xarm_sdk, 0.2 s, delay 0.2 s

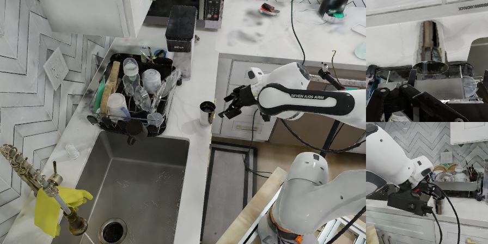R 412 -150 135, 62 28 -73, -41 91 1, 88. Camera 13 501 931, 44 -47 -76, -73 -69 0
arm.set_servo_cartesian([412.2, -150.3, 135.2, 179.6, 43.2, -156.1])
arm.set_gripper_position(850)

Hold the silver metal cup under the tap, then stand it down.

arm.set_servo_cartesian([427.3, -166.4, 132.4, 180.1, 44.5, -156.2])
